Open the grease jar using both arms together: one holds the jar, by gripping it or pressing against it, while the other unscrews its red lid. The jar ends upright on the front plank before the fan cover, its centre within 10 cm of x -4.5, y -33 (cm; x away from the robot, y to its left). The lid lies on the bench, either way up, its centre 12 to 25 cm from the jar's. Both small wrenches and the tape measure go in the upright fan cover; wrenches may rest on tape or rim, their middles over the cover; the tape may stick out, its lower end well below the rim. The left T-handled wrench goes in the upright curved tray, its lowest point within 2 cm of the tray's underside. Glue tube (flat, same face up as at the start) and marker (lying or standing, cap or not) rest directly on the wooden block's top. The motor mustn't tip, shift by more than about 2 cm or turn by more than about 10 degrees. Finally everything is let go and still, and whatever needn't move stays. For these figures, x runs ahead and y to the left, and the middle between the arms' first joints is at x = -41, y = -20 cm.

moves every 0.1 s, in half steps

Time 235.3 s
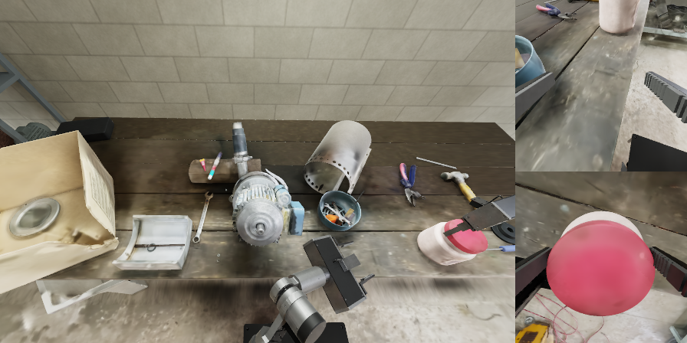C554 R655642300499600500596501527090e680610256 L580652282582549529533500406089e484642204

R500504500
R500504500
R500504500
R500506500
R500506500
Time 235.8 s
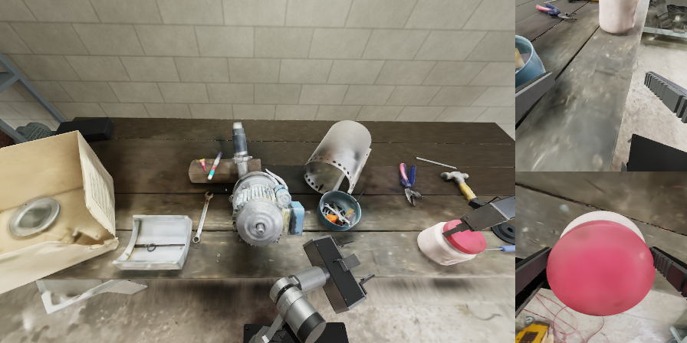C554 R655643300499600500596501527090e680611256 L580652282582549529533500406089e484642204

R500506500
R500506500
R500504500
R500504500
R500506500
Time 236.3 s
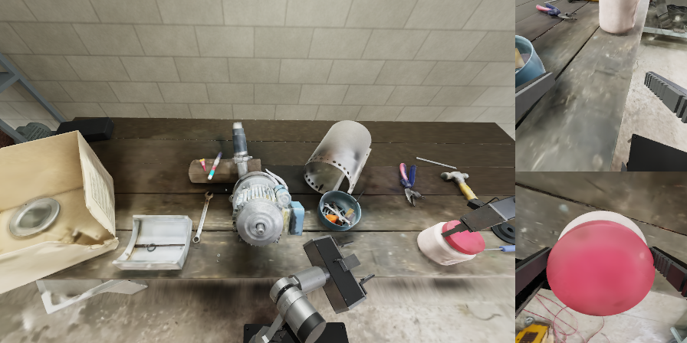C554 R655644300499600500596501527090e680611255 L580652282582549529533500406089e484642204

R500506500
R500506500
R500506500
R500506500
R500504500
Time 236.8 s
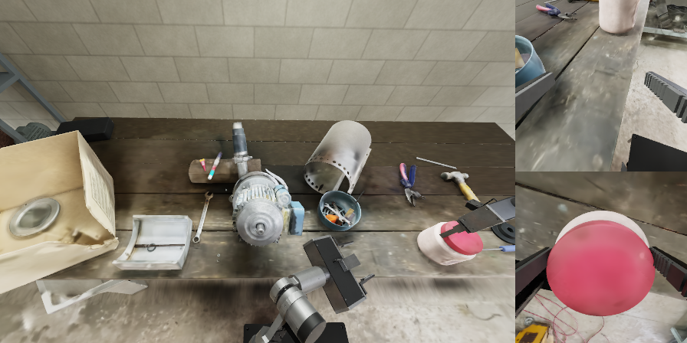C554 R655646300499600500596501527090e681612254 L580652282582549529533500406089e484642204

R500504500
R500504500
R500506500
R500506500
R500504500
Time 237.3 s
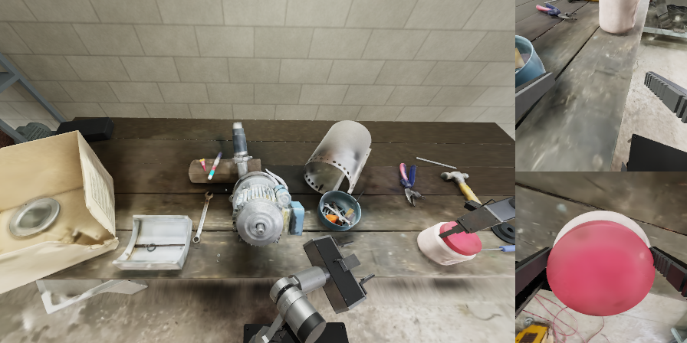C554 R655647300499600500596501527090e681613254 L580652282582549529533500406089e484642204

R500504500
R500500500
R500500500
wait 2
R503500501500516500490
R504500500500530500490
R506500500500534500490
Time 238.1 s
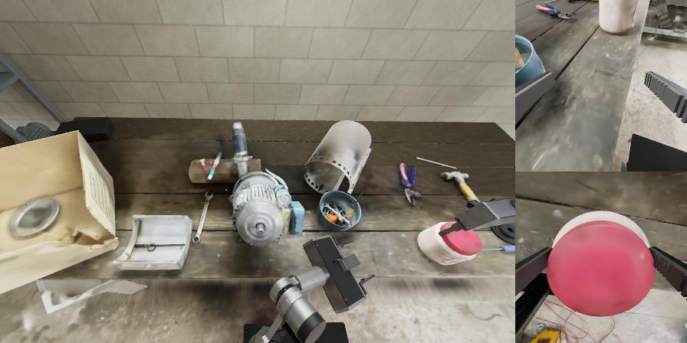C554 R656647300499600500599501513090e680613254 L580652282582549529533500406089e484642204

R506502500500532500490
R504502500500518500490
R504500498500518500490
R504500498500526500490
R504500498500522500490
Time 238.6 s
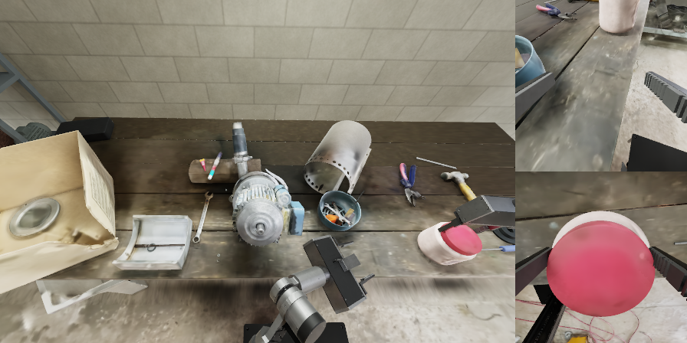C554 R657647300499600501600501490090e679614253 L580652282582549529533500406089e484642204

R504500498500520500490
R504502498500524500490
R504502498500522500490
R504500498497522499490
R504500498498526501490
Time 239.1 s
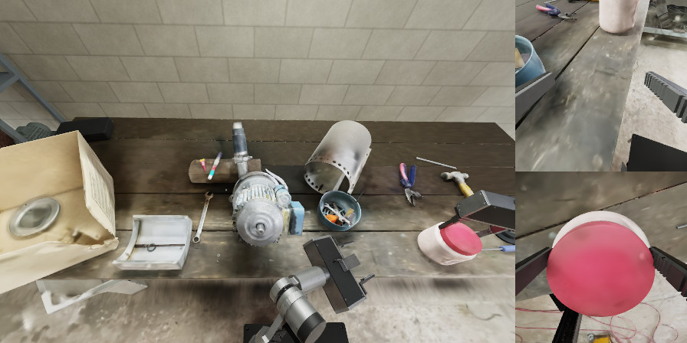C554 R658647300499600500595501470090e678615253 L580652282582549529533500406089e484642204

R504500498500522500490
R504502498500522500490
R504500498500524500490
R503500497500522500490
R501502497500510500490
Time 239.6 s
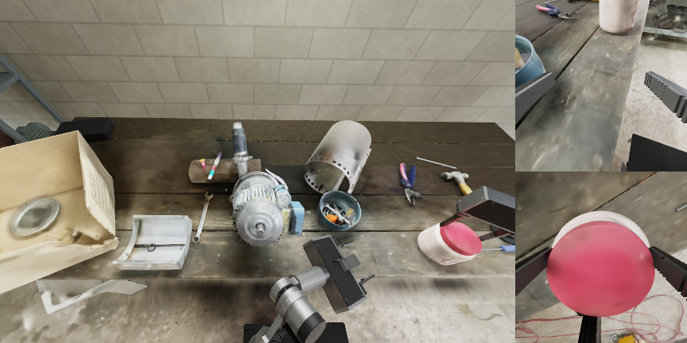C554 R659647300499600500587501452090e677616253 L580652282582549529533500406089e484642204

hold
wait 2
R500494500
R500488500
R500482500
R500478500
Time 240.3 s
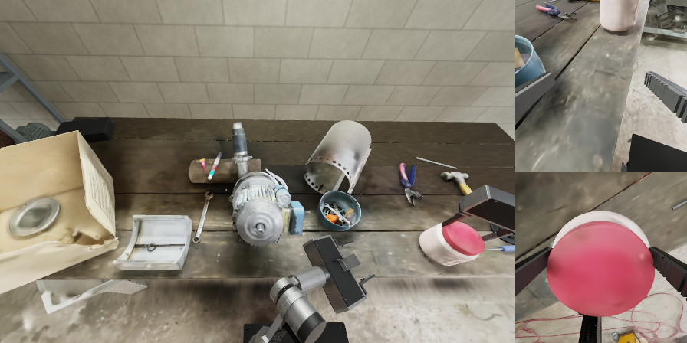C554 R659645299500600499587500451090e676615254 L580652282582549529533500406089e484642204

R500486500
R500494500
hold
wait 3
R481502501500494500490e487502505
R427506507498476501490e456504519
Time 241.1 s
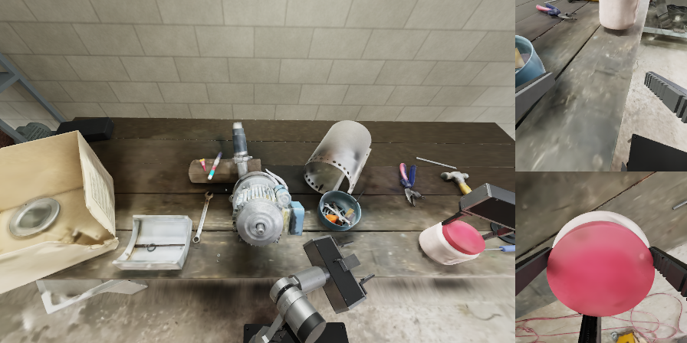C554 R655644300500600499589500455090e673614256 L580652282582549529533500406089e484642204

R362508506497452503490e419504534
R313504499498436505490e386500539
R291496484499426503490e368496536
R291488469502424499490e362488528
R313484458504430498490e372484515
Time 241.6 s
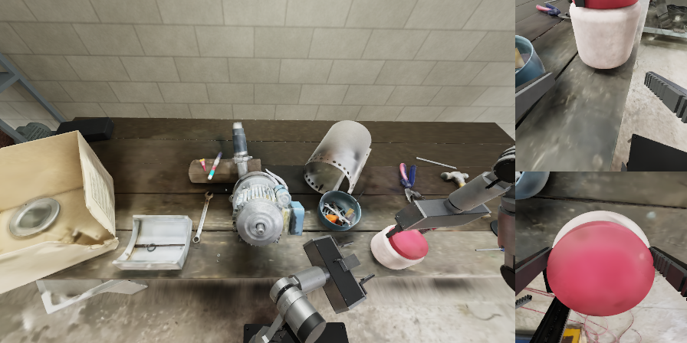C554 R607643296500600498599501514090e645613264 L580652282582549529533500406089e484642204

R354484458504444498490e396484505
R411488470502466499490e437488500
R466494486502486499490e476494499
R494498496
hold
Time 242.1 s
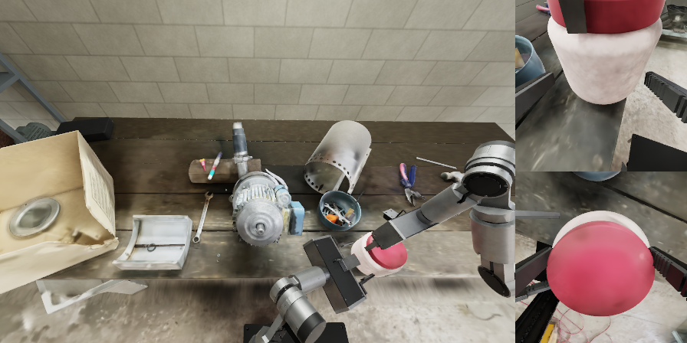C554 R591641290500600500593500536090e632611264 L580652282582549529533500406089e484642204

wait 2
R500502500 L503500501
R501504502
R501506502 L502502499
R500506500 L502504499501502502500
R500504500 L504502500
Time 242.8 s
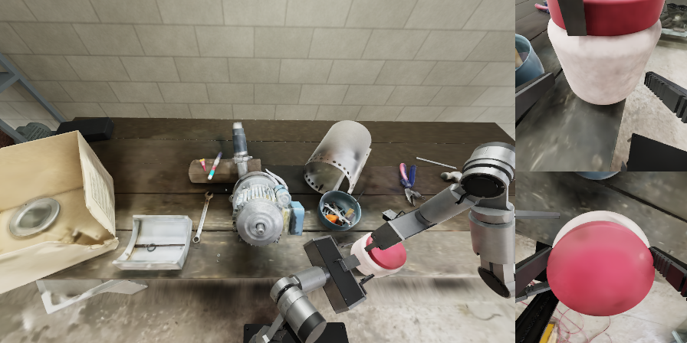C554 R591642290500600499593500536090e632612264 L580653282582549529533500406089e484642204

R500504500 L504502500
R500506500499502503490 L502504499
R500506500 L503502501
hold
R500504500 L503502501
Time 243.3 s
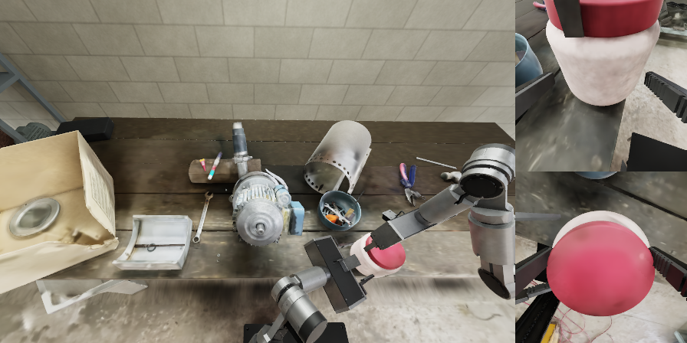C554 R591643290499600499594501535090e633613263 L581653282582550528533500405089e484642204

R498504501e491506493 L502504499
R498504501e488506492 L503502501
R499506498 L504502500
R500506500 L504502500
R500504500 L503502501
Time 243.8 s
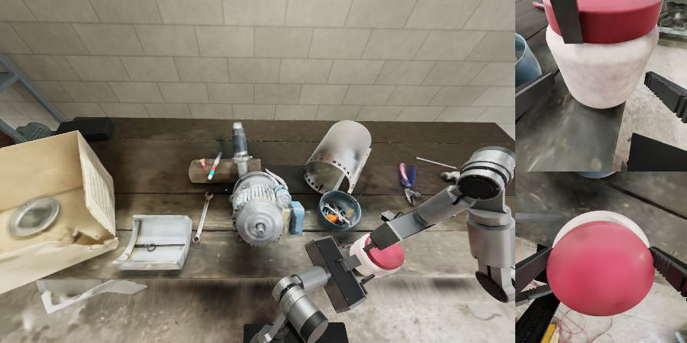C554 R591645291499600499594501535090e632614262 L581654282582550528533500405089e484642204

R500504500 L503504501
hold
R500504500
R500504500 L502502499
R500504500 L503502501
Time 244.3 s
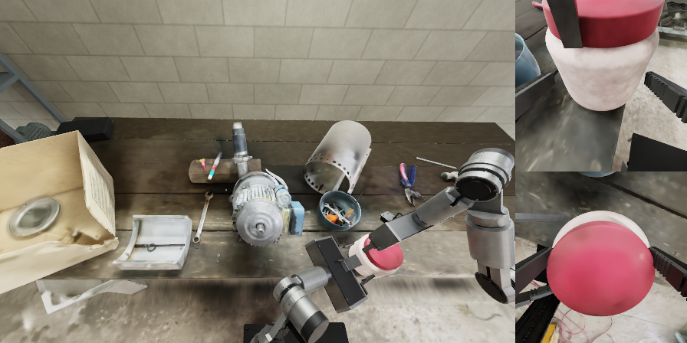C554 R591645290499600499594501535090e632615262 L582655282582550528533500405089e484642204

R500506500 L503502501
R500506500 L502502499
L502502499
R500502500
R500504500e491506493
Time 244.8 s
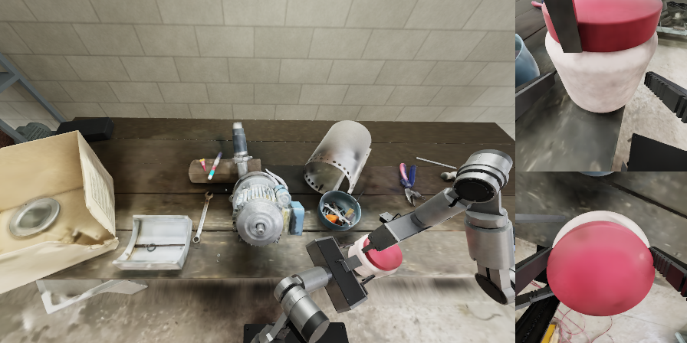C554 R591647291499600499594501535090e632615261 L582655282582550528533500405089e484642204

Re489506494
R499504498
R500504500
hold
R500500500
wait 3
L503500501
L503500503
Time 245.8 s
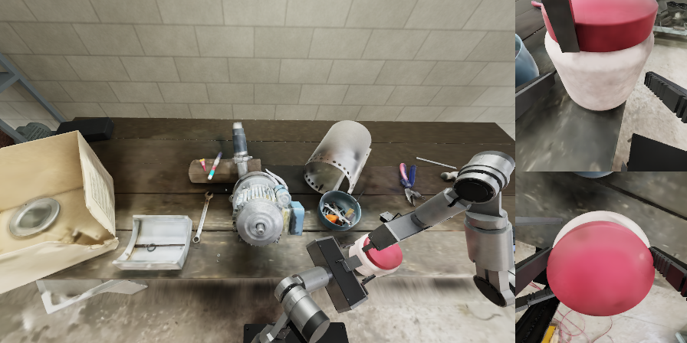C554 R592647291499600500594501534090e631616260 L582655282582550528532500405089e484642204

L503500503
L503500503
L503500503
L503500503
L505500502
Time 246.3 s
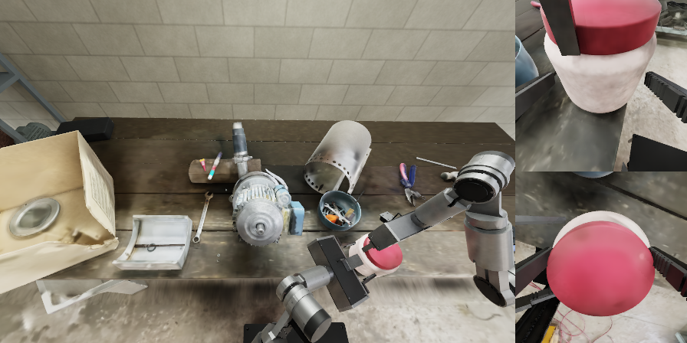C554 R592647291499600500594501534090e631616260 L583655283582550528532500405089e485642205

L505500502
L505500502
L504500500
L504500500
L505500502
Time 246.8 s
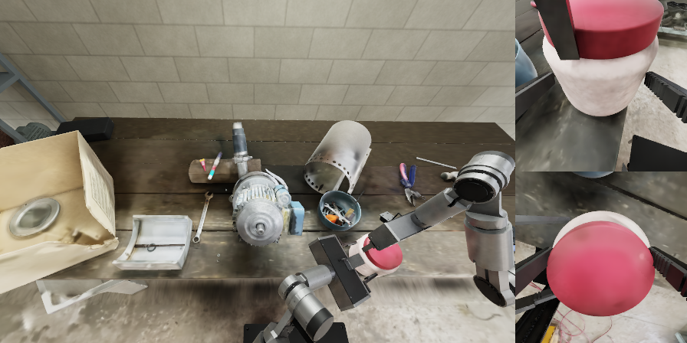C554 R592647291499600500594501535090e631616260 L584655283582550528532500405089e486641205

L505500502
L500500500
L500500500
hold
hold
L500500500500500500492
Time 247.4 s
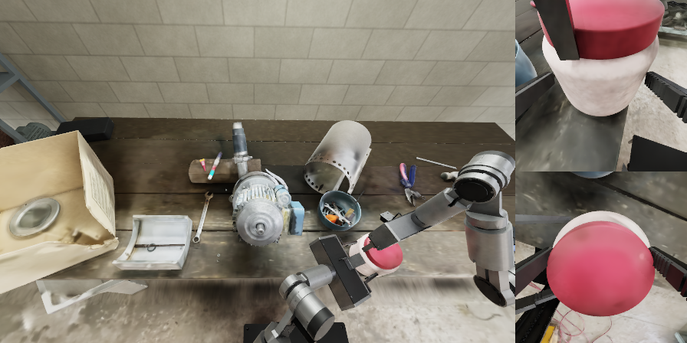C554 R592647291500600500594500535090e631616260 L585655283582550528532500405089e486641205

L500500500500500500492
L500500500500500500493
hold
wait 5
R499500498500484500490
R497500497501466497490
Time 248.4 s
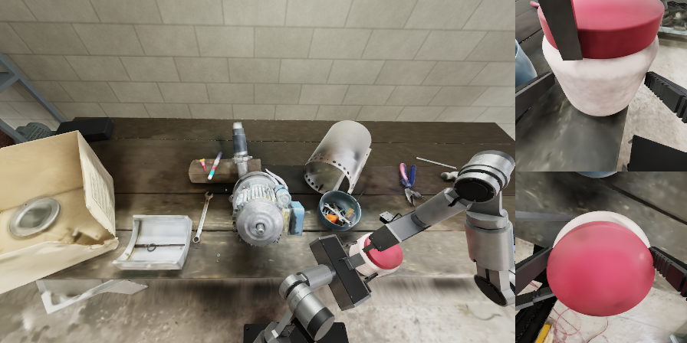C554 R592647291500600500591501542090e632616261 L585655283582550528532500405089e486641205

R495500498501460497490
R495500498500462500490 L500500500500500500504
R494500496500462500490
R494500496500462500490
R496498495500462500490
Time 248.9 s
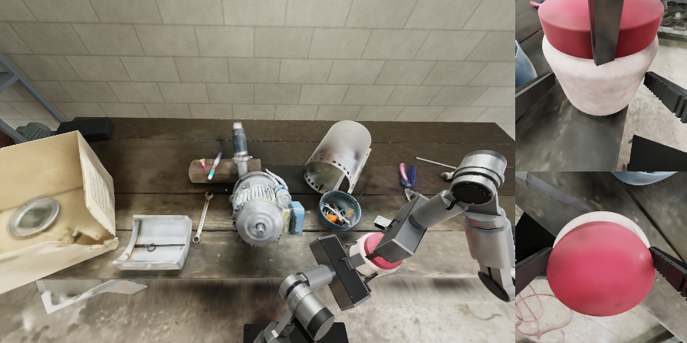C554 R590647290500600500569500572090e633614263 L585655283582550528532500405088e486641205

R496500495500462500490
R496500495500462500490
R496500495500462500490
R498500494500462500490e497502497
R498500494500464500490e497504497
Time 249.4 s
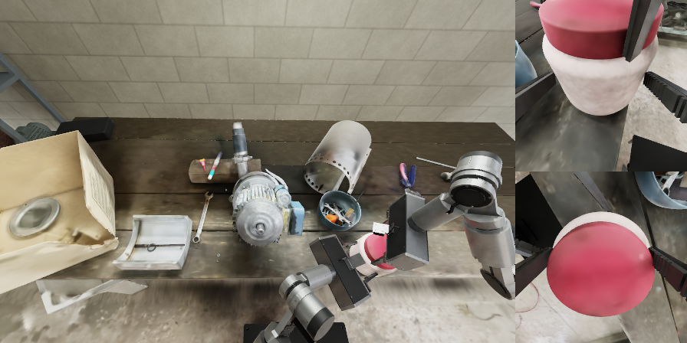C554 R589647288500600500539500592089e635613263 L585655283582550528532500405087e486641205

R498500494500478500490
R498500496500480500490
R498500496500474500490
R498500496500476500490
R498500496500476500490
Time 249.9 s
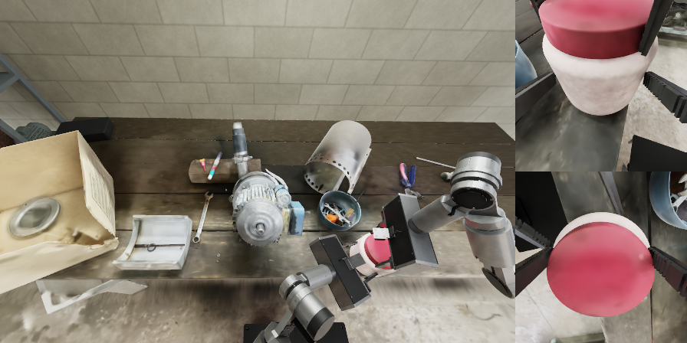C554 R589647287500600500518500598089e635613264 L585655283582550528532500405087e486641205

R498500496500474500490
R501498497500476500490e496504495
R500498496500476500490e495506493
R500500494500474500490
R500500496500474500490
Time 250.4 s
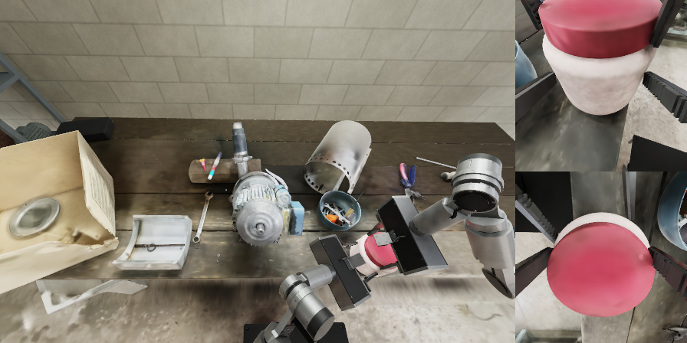C554 R589647286500600499494501600089e636613264 L585655283582550528532500405086e486641205

R500500496500474500490
R501500497500474500490
R501500497500472500490
R501500497500482500490e496506495
R499502498500492500490e493508494
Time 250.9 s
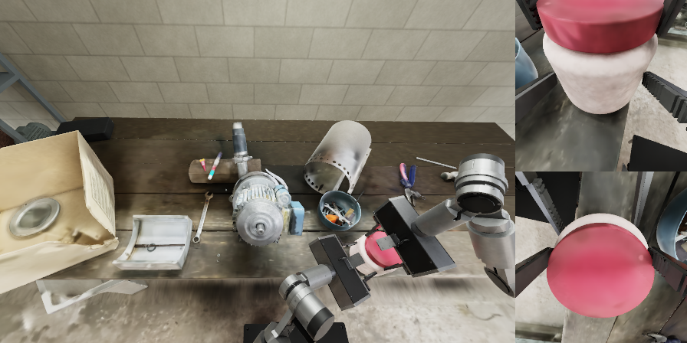C554 R589646286500600500478500597088e636613264 L584655284582550529533500406084e486641205

hold
hold
hold
R500496500
R500492500
R500490500
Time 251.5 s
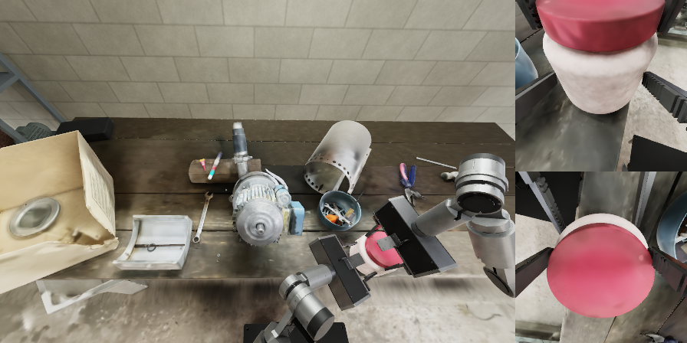C554 R589645285500600500475500597088e636612264 L585655283582550529533500406084e486641205

R500488500
R500484500
R500482500
R500488500e488502497
R500488500e486502497
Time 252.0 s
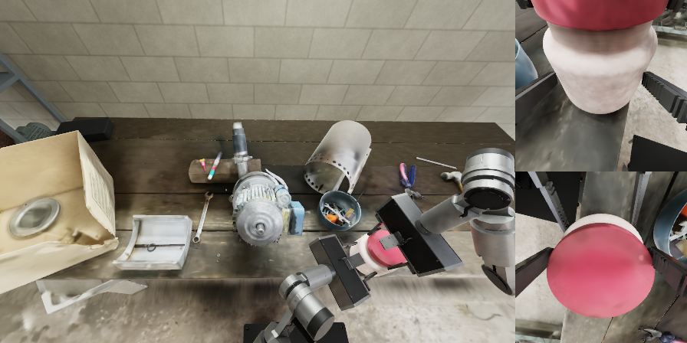C554 R589642285500600500475500597088e634611265 L585655283582550528533500405084e486641205

R499484498
R500490500
R501490502
R500486500
R500490500
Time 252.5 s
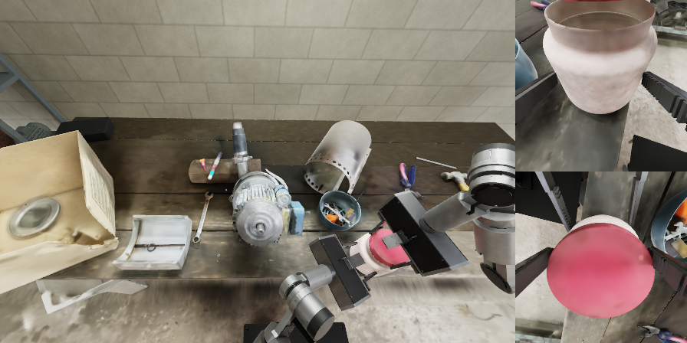C554 R589639285500600500475500597088e633610266 L585655283582550528533500405083e486641205

hold
hold
hold
R510498513502504504490e510504498
R533494542507512512490e530514494
R567490576513524521490e551524487
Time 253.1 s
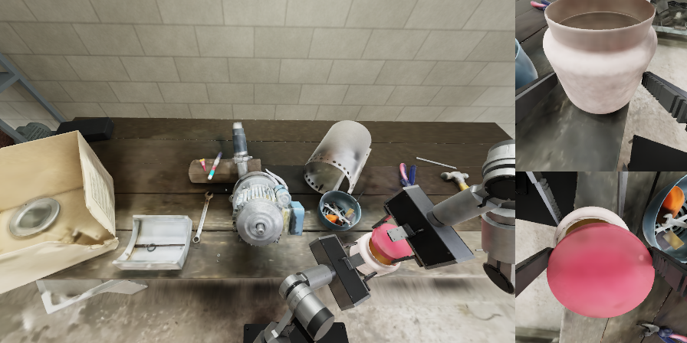C554 R593638291494600503481496598088e636611265 L585655283582550528533500405083e486641205

R596490590516530522490e562528482
R607492579515530515490e558524482
R582494550511522506490e540514487
R535498520505510502490e517506495
R506500504
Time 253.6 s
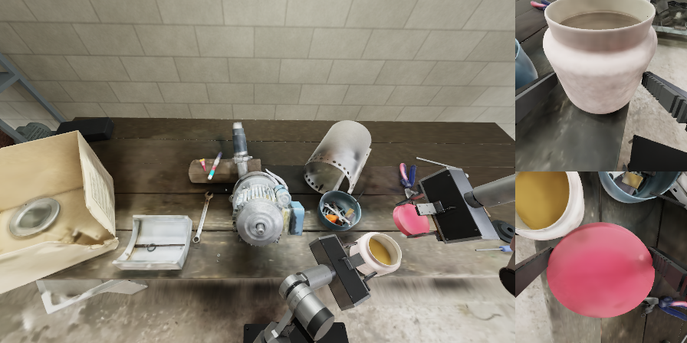C554 R611636305486598515500485599088e648616261 L585655283582550528533500405083e486641205

hold
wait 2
R542560502489516494490e533520482
R628674489471548482490e594554441
R654698470466554477490e606556427
R589604473481528486490e556526459
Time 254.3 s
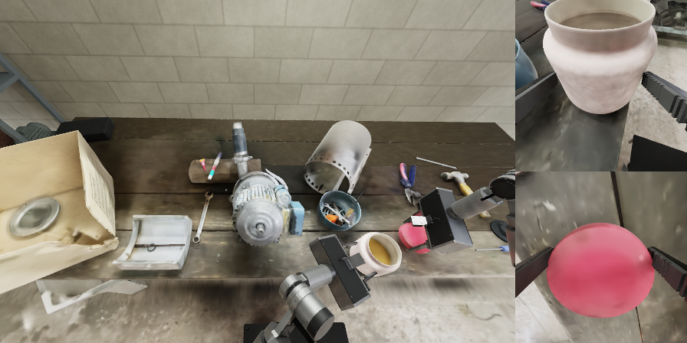C554 R632664302499600500526500597088e661624252 L585655283582550528533500405083e486641205

R519520494497506497490
hold
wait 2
R500512500
R500524500
R500530500
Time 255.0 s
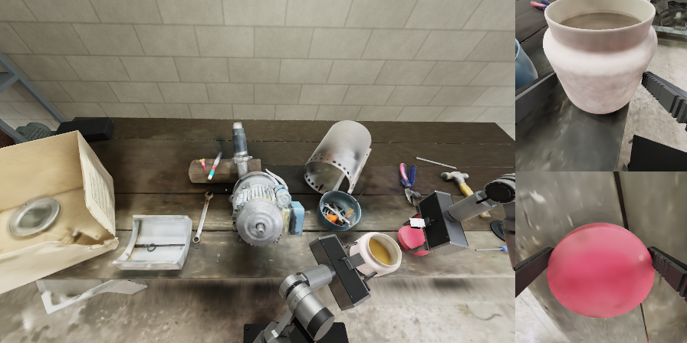C554 R633668302499600500527500596088e662625250 L585655283582550528533500405083e486641205

R500524500
R502516499
R500510500
R500506500500498500514 L500500500500500500514
R500502500500498500505 L500500500500500500509
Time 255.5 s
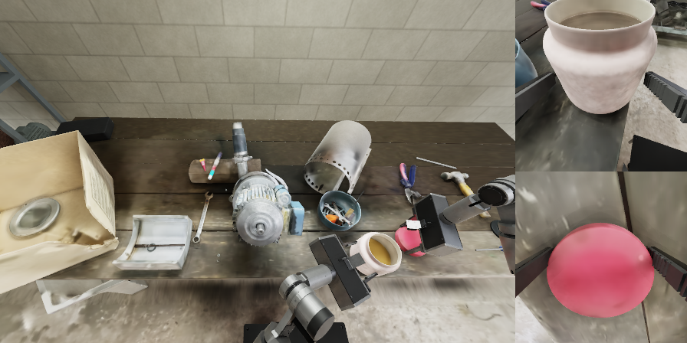C554 R632671302499600500527500596092e662626249 L585655283582550528533500405090e486641205

L500500500500500500505
hold
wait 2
R490490502 L490490496
R481482506 L479478491
R479456507 L462464488
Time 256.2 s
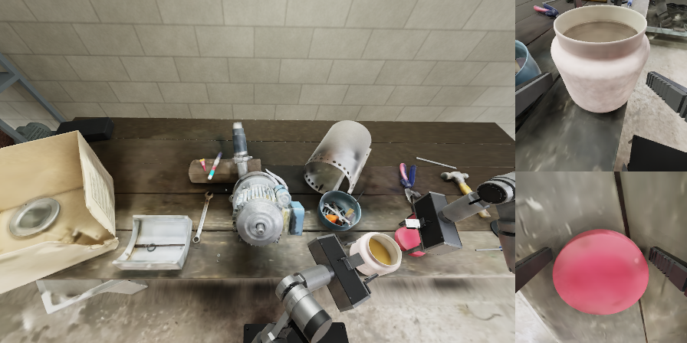C554 R631669302499600499526501596094e661625251 L582651283582549529533501405092e485642205

R481434506 L450454484
R487416505 L447452481
R493408503 L447452481
R496446502 L469474489
R498484501 L492494497
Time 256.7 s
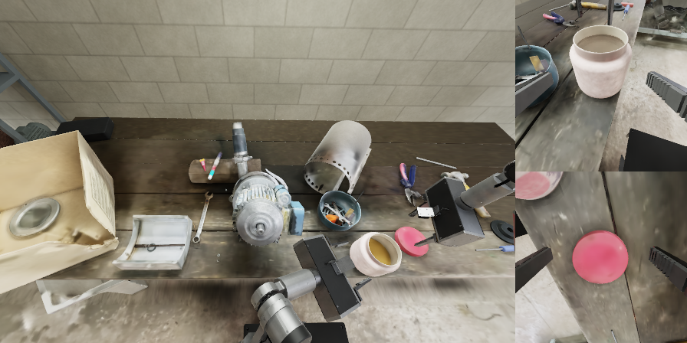C554 R628651303499600500527500596094e658617259 L571641279582549529533500405092e482643205

hold
hold
hold
hold
hold
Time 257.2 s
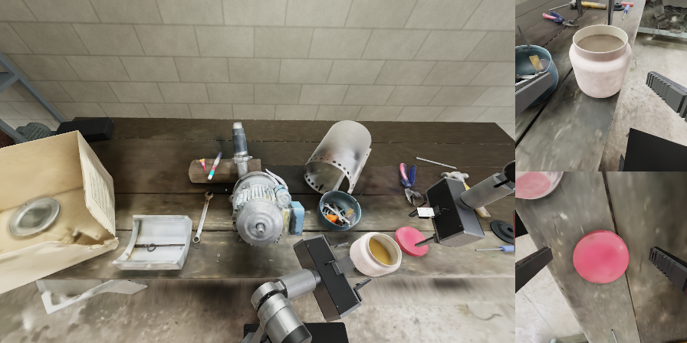C554 R628651303499600500527500596094e658617259 L571641279582549529533500405092e482643205

hold
hold
hold
hold
hold
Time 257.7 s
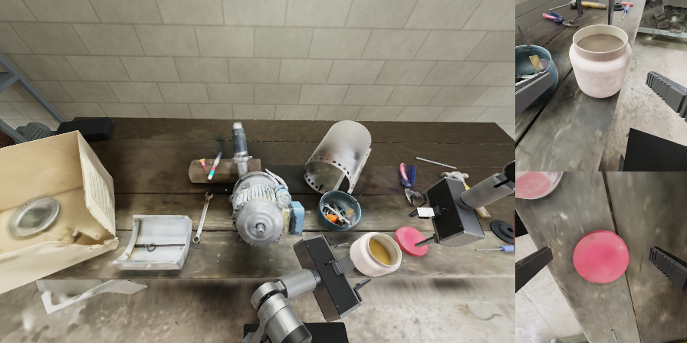C554 R628651303499600500527500596094e658617259 L571641279582549528533500405092e482643205

hold
hold
hold
hold
hold
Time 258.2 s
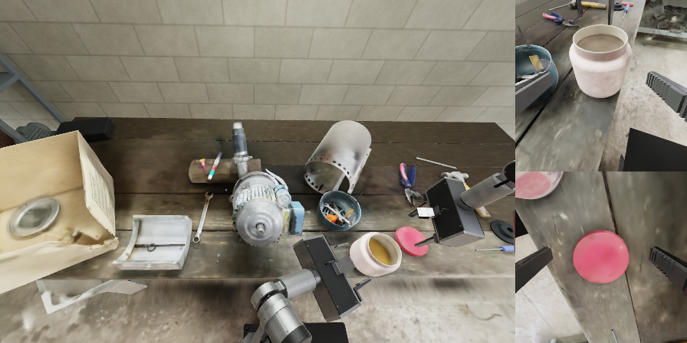C554 R628651303499600500527500596094e658617259 L571641279582549528533500405092e482643205

done
